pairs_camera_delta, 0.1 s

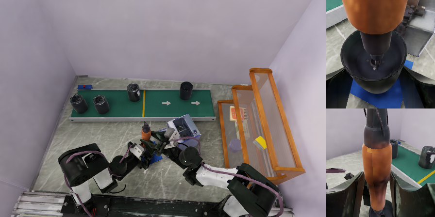R -66 114 822, -80 -60 8, 56 -68 47, 38. L -78 206 979, 65 -53 54, 75 56 -35, 69. Camera 985, 2 -54 -84

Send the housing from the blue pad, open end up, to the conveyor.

R: position x=+7 y=-28 z=-53 rotation rx=+7.2 ry=-6.7 rz=+4.9 grip=-18 | L: position x=+0 y=+0 z=+0 grip=-14
